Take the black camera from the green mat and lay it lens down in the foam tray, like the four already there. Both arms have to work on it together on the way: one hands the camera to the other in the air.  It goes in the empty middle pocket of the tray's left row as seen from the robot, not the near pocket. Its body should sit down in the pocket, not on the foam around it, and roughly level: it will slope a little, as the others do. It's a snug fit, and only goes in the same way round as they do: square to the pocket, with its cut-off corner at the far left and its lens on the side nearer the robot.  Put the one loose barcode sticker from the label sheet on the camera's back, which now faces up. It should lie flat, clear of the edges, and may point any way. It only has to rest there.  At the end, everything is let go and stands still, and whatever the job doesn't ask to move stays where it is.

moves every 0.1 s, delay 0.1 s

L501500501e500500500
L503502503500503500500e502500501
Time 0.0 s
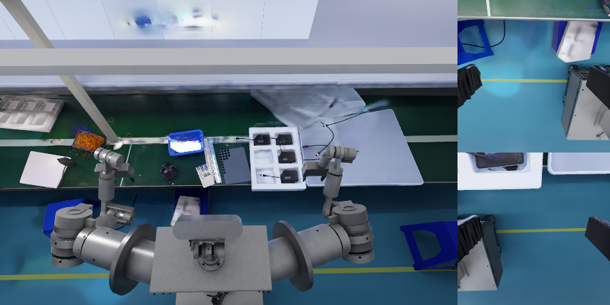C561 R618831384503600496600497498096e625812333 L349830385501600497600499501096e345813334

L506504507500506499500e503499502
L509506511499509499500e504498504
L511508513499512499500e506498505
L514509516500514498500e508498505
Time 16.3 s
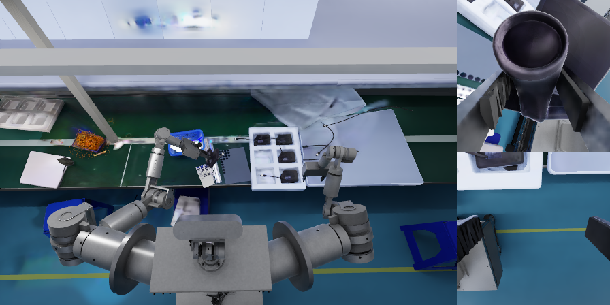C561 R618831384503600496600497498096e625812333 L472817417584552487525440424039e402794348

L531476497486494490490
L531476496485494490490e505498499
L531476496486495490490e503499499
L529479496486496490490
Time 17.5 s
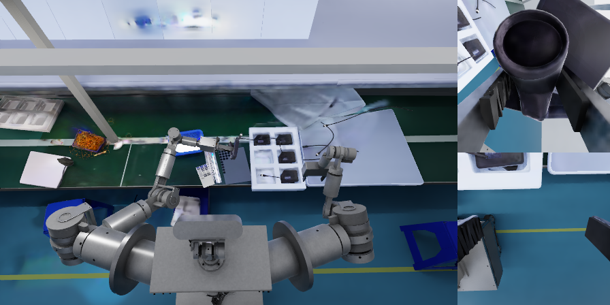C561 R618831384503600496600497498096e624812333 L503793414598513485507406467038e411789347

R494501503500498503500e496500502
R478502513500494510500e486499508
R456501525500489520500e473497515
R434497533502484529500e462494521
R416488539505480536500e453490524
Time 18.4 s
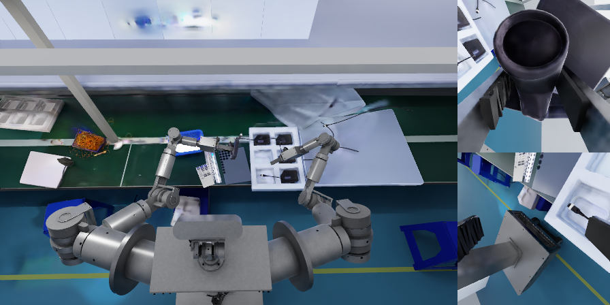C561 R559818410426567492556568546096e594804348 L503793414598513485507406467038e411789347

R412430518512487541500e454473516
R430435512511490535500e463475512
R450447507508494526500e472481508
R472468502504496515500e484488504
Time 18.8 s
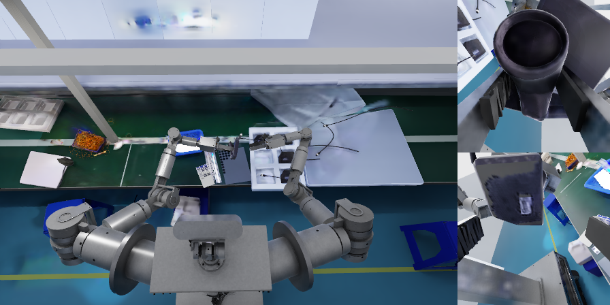C561 R524790417403517484503576565096e576794355 L503793414598513485507406467038e411789347

R490489500501498505500e495495502
R499498500
hold
hold
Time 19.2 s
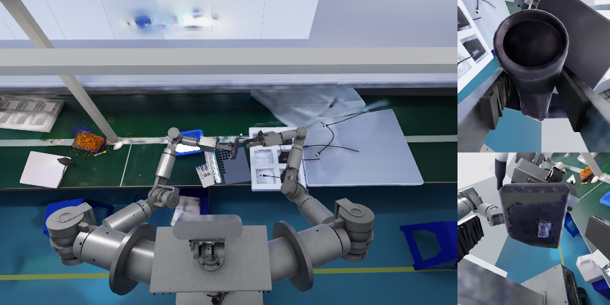C561 R519785418402509482494574567096e572791355 L503793414598513485507406467038e411789347

hold
R486501498e492501495
R462502493501501500500e478501487
R459502491e476500486
R481501494e489499494
R497500498
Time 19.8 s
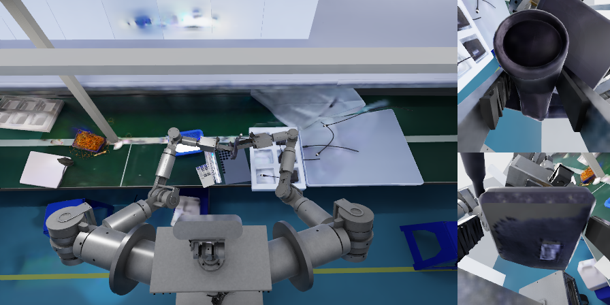C561 R507785415402509483495573568096e566791352 L503793414598513485507406467038e411789347

hold
hold
hold
R500500500501500499460
R500500500501500499460
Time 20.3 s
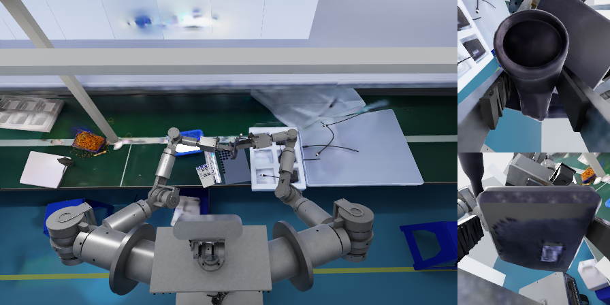C561 R507785415402509483495573568091e565791351 L503793414598513485507406467038e411789347

R500500500500500500460
R500500500500500500460
R500500500500500500460
hold
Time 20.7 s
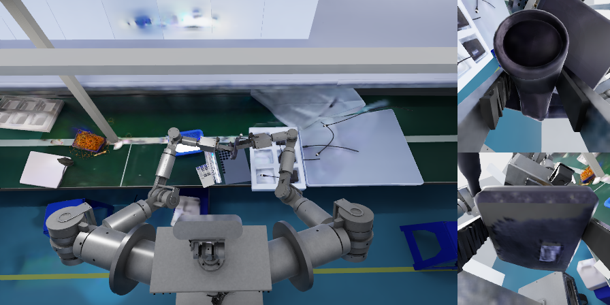C561 R507785415402510483495573568085e565791351 L503793414598513485507406467038e411789347

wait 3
L500500500500500500522
L500500500500500500522
L500500500500500500513
hold
hold
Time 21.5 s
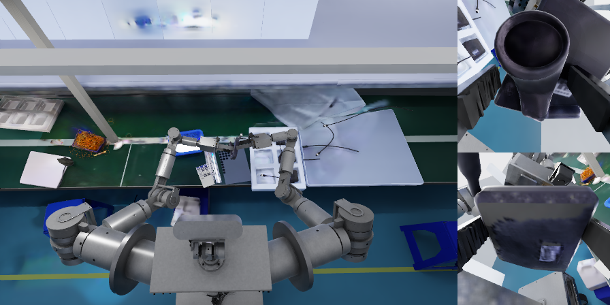C561 R507785415402510483495573568085e565791351 L503793414598513485507406468060e410789347

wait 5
L488498503e495502502
L464495506e486507504
L460496506e485508504
L482499504e493504502
L497500501
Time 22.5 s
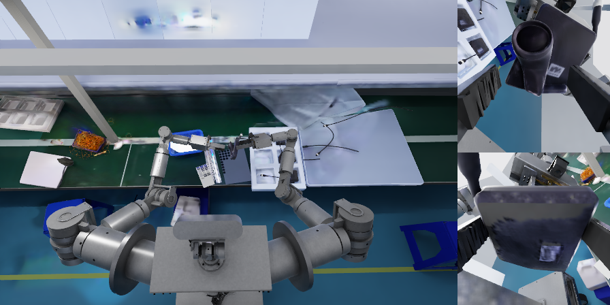C561 R507785415402510483495573568085e565791351 L490792416598513485507406467060e407791348

hold
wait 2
L500506501502500502500e498500501
L500524501507500506500e494504500
L497547501514501513500e489508499
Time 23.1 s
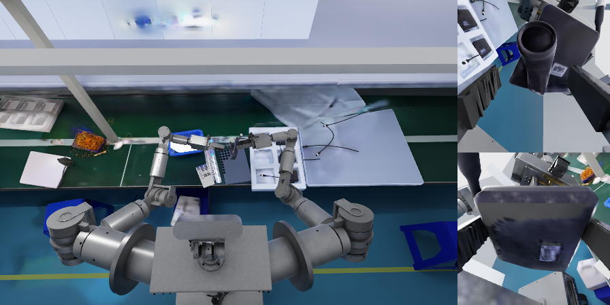C561 R507785415402510483495573568085e565791351 L490796416597518486511408463060e405793348

L492568501520503519500e484510498
L486582501525506522500e481512497
L477592500528510525500e479514496
L468596498529514527500e478514494
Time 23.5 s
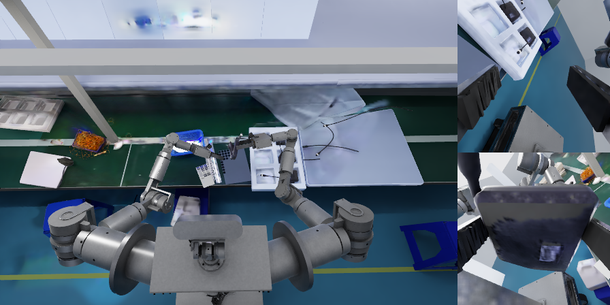C561 R507785415402510483495573568085e565791351 L484832417584554491533437430060e397798346

L461593497528517527500e479514493
L457585496526519526500e480513492
L457574495523521524500e482512492
L461560495518520520500e485509493
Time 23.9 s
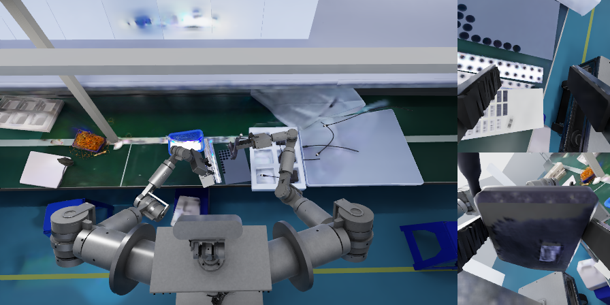C561 R507785415402510483495573568085e565791351 L469865416558581499527480406060e390802344

L470542496513515515500e488507494
L482524497507509508500e493505496
L493509499502504503500e497502498
hold
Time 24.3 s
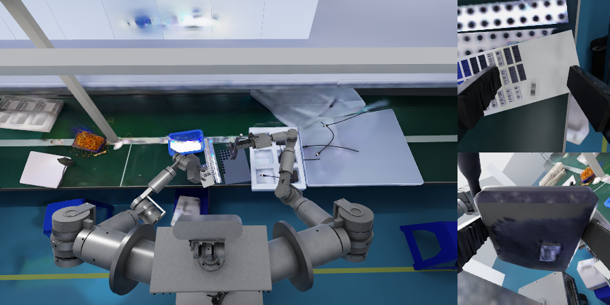C561 R507785415402510483495573568085e565791351 L458882414542591504510500400060e386805342

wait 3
Re500499501
R498503500497500498490e500499500
R496506501494501497490e499500500
R494509501492501496490e497500499
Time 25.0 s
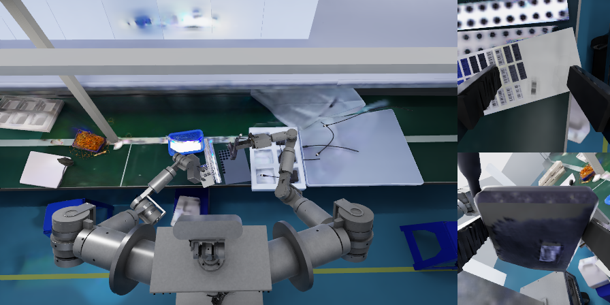C561 R506786415402511483497575566085e565791351 L458881414542591504509500400060e386805342

R492512500490502494490e496500498
R491514500488503493490e496500497
R489517500486503492490e495500497
R489520500484504491490e495499497
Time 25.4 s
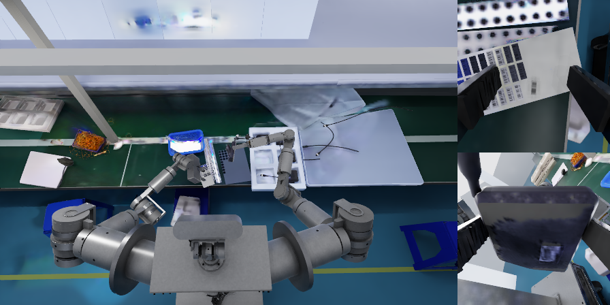C561 R503792416403518484507585551085e563791350 L458881414542591504509500400060e386805342

R488522500483505490490e494500496
R488524500482505489490e494499496
R488525499481506488490e493499496
R488526498480508487490e492500494
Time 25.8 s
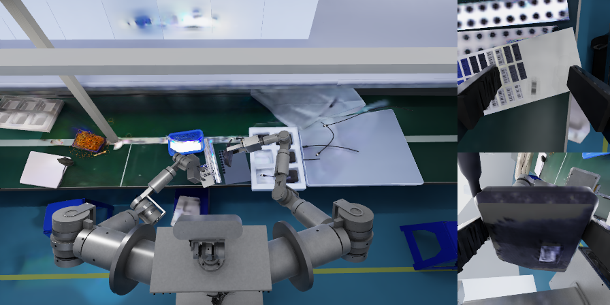C561 R497804416406531486528594520085e560791348 L458881414542591504509500400060e386805342

R489528497479509487490e492500494
R490530498480509487490e492499494
R490530498480510486490e492499494
R491529497480512486490e491500493
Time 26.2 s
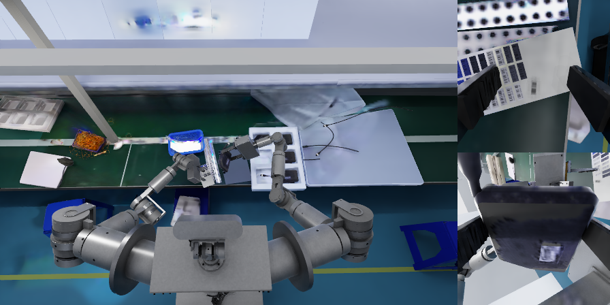C561 R493816415412545487546588489085e557791346 L458881415542591504509500400060e386805342

R493530496481513486490e491500492
R495530496482513486490e491500493
R496529496482514486490e492499493
R497528496483515486490e491499493
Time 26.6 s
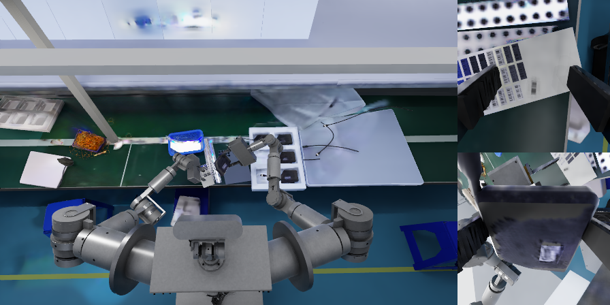C561 R490829414421560489558567454085e553791343 L458881415542591504509500400060e386805342

R499527496485516486490e491499492
R500525497486516486490e492499492
R501524497487516487490e492499494
R502522497489516488490e492499493
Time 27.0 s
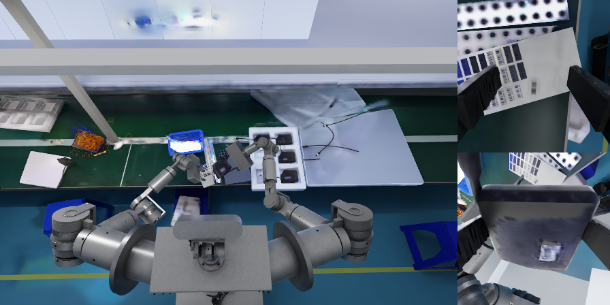C561 R490843413435576492552537423085e549790339 L458881415542591504509500400060e386805342

R502520497491515489490e493499493
R503519498492515489490e493499494
R503517499492515490490e493498494
R503514499494514491490e494498494
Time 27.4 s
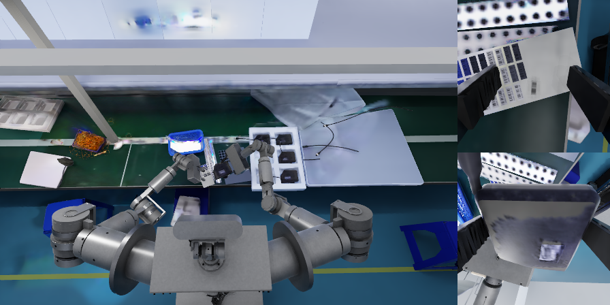C561 R492852412448585496536517408085e546790336 L458881415542591504509500400060e386805342

R504513499495514492490e494500493
R504512499496513493490e495499494
R504509500497511494490e496499496
R503507500497509495490e496499497
